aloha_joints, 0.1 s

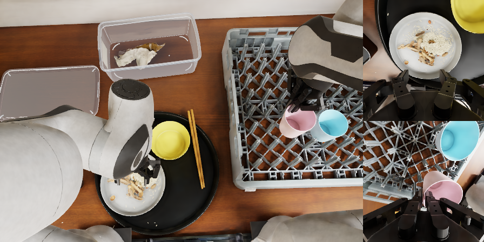R joints 2 -21 -11 -157 5 125 15, 324 -269 198, -18 16 -97, -93 -34 12, 5. L joints -21 -19 -9 -175 -7 136 -66, 174 149 102, -32 13 -94, -5 -99 -12, 60. Camera 24 28 889, 37 -2 -93, -5 -100 0
[-0.360, -0.337, -0.151, -3.057, -0.123, 2.366, -1.148, 0.71, 0.038, -0.364, -0.190, -2.749, 0.080, 2.189, 0.257, 0.06]

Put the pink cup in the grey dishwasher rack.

[-0.354, -0.232, -0.093, -3.050, -0.173, 2.452, -1.032, 0.70, 0.044, -0.319, -0.192, -2.764, 0.093, 2.248, 0.243, 0.00]
